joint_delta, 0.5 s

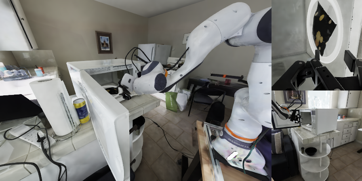R joints 1 10 18 -119 -106 145 33, 696 151 150, 86 -26 -44, -42 13 -90, 48. Camera 330 579 412, 44 -79 -43, -87 -49 2

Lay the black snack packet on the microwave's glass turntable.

R503491500490509495497501
